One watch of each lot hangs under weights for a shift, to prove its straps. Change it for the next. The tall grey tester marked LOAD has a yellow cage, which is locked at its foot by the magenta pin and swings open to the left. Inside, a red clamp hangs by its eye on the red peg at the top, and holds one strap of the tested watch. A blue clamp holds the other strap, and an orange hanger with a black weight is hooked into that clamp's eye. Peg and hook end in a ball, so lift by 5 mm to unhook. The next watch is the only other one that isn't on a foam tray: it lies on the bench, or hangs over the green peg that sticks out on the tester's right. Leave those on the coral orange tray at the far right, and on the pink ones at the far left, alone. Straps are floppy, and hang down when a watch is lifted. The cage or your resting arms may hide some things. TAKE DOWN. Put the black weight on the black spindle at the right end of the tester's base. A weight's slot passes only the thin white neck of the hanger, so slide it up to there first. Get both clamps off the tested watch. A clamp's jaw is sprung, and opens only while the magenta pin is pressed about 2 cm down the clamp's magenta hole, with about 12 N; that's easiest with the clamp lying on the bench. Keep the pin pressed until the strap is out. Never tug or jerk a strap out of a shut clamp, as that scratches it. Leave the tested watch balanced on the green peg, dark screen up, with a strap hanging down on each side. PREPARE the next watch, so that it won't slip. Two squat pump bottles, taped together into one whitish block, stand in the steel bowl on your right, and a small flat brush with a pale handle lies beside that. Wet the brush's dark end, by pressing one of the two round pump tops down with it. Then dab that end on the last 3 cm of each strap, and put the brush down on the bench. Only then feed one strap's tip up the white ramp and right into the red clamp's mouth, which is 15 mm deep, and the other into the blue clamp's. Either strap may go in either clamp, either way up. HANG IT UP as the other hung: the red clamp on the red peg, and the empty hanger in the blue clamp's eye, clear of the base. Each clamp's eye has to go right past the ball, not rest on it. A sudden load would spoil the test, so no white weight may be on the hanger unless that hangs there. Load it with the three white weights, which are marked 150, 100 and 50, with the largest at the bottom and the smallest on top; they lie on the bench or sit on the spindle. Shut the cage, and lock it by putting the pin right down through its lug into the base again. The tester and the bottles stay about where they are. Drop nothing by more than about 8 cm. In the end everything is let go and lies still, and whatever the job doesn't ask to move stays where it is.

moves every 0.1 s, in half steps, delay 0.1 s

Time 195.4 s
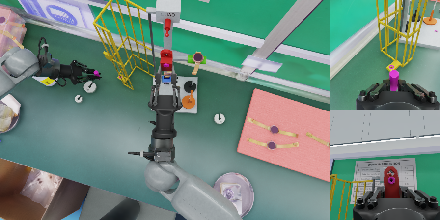C577 R501638315503460592600496495030e570664191 L432726338570570517523500403017e335644259

R499492511
R499492511
R498492509
R499492504
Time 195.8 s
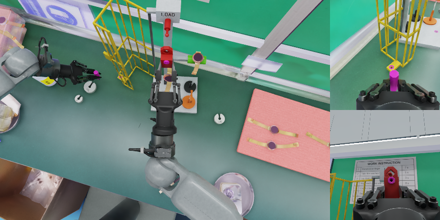C577 R501638317503460592600496495030e569665192 L432726338570570517523500403017e335644259

R498492501
R498492499
R498492499
R498492501
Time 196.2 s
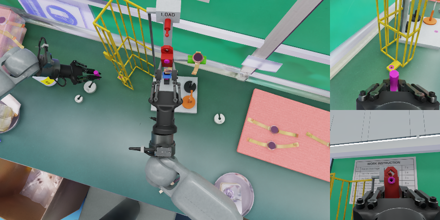C577 R501638318503460591600496495030e569665193 L432726338570570517523500403017e335644259

R498494501
R498496501
hold
hold
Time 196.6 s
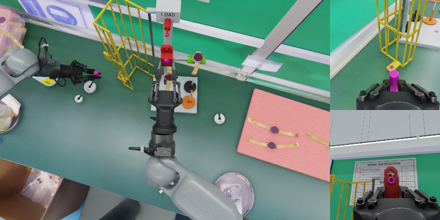C577 R501637318503459591600496496030e569665193 L432726338570570517523500403017e335644259

hold
hold
hold
hold
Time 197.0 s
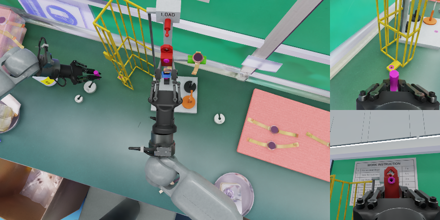C577 R501637318503459591600496496030e569665193 L432726338570570517523500403017e335644259

hold
hold
hold
hold
